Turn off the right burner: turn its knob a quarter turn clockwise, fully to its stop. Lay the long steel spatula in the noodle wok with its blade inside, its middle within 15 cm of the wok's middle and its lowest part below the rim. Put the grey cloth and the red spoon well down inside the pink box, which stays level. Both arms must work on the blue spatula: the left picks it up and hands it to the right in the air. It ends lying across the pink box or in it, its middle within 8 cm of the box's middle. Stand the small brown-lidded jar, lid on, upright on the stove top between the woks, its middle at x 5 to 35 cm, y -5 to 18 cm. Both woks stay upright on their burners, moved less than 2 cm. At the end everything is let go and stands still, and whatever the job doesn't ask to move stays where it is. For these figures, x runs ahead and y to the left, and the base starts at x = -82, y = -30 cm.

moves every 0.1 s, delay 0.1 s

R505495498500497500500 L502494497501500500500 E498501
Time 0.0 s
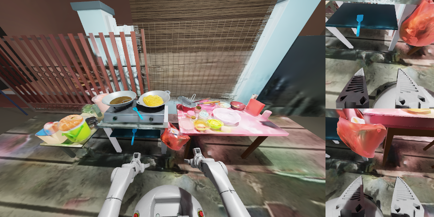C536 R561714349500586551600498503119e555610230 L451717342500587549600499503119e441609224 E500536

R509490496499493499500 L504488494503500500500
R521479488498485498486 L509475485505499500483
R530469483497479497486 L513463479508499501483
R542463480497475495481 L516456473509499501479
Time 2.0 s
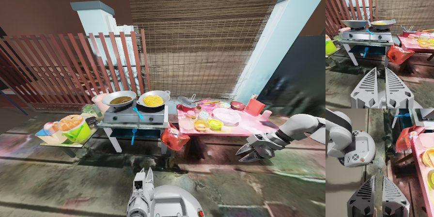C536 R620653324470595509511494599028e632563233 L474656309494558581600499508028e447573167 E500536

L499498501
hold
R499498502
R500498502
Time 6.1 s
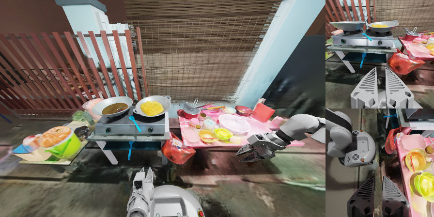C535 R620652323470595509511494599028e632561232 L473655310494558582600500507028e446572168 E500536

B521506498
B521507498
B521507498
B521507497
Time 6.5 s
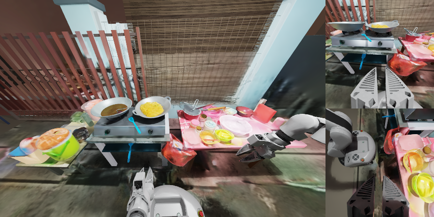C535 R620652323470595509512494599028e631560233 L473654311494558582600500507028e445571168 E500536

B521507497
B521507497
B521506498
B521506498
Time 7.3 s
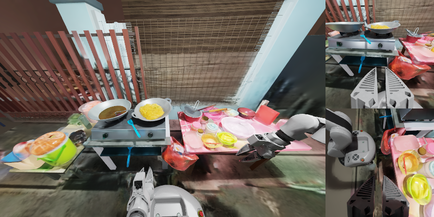C535 R619656327470595509511494599028e631565237 L473659314494558582600500508028e446576171 E500536

B521507497
B521507498
B521506498
B521506498
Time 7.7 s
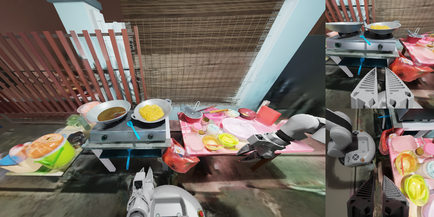C536 R620651322470595509511494599028e632559232 L473653309494558582600500507028e446571167 E500536

B521506498
B521507497
B521507497
B521507497
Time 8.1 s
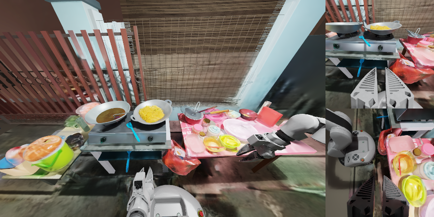C536 R616649320470595509512494599028e627558230 L470652308495558582600500507028e441569165 E500536

B521507497
B521507498
B521507498
B521506498
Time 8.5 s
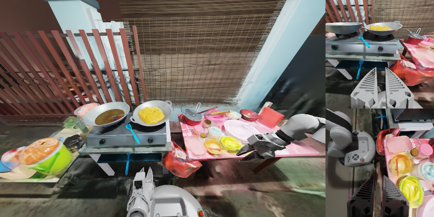C535 R623652325470595509512494599028e634560235 L476654313495558582600500506028e447571171 E500536

B521506497
B521506497
B521507497
B521507498
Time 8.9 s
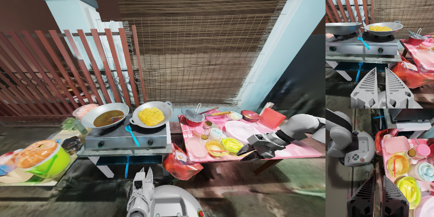C535 R622654323470595509511494599028e634562233 L476656310494558582600500507028e448573168 E500536

B520507498
B520507498
B520507497
B521506497
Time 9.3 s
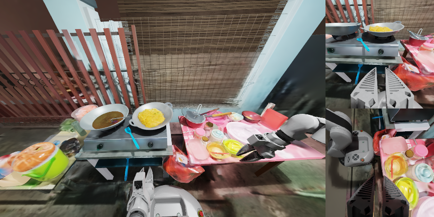C535 R620650325470595509511494599028e633558235 L474652311494558582600500508028e448569169 E500536

B521506497
B521506498
B521507498
B521507498
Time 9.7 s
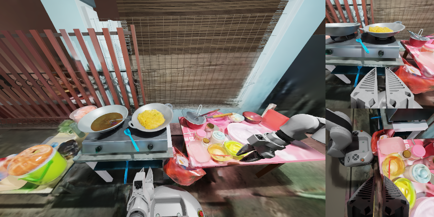C534 R621650332470595509510494599028e634559242 L475653317493558581600500508028e449570175 E500536

B521507497
B521507497
B521507497
B521507498
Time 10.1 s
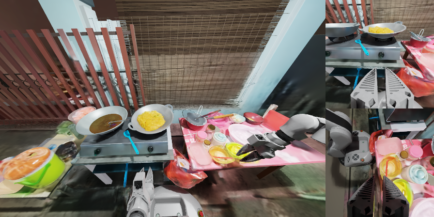C535 R620657323470595509511494599028e632566232 L474660310494558582600500507028e446577168 E500536

B521506498
B521506498
B521506497
B521507497
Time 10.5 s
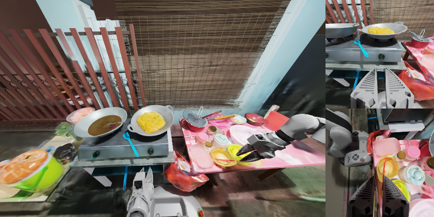C535 R617653319470595509512494599028e628562228 L470656306495558582600500507028e442573164 E500536

B521507497
B521507498
B521507497
B521507498
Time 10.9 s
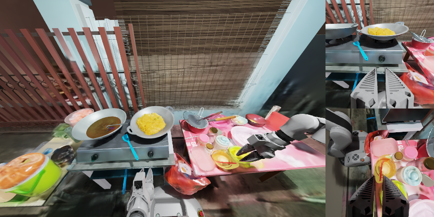C535 R617650327470595509511494599028e628558236 L470652313494558582600500507028e443570171 E500536

B516505498
B511504499
B506503499
hold
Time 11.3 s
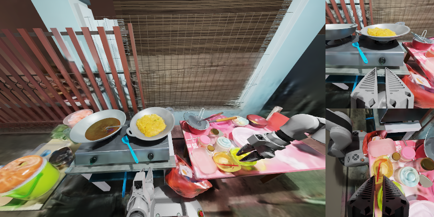C535 R619653325470595509511494599028e631562234 L473656311494558582600500507028e446573169 E500537

hold
E500593
E500593
E500548
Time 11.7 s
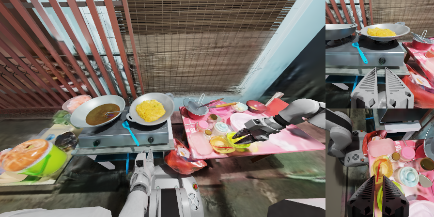C543 R620648325470595509511494599028e632556234 L473650312494558582600500507028e446567169 E500546

E500508
hold
hold
L501504506
L502507512
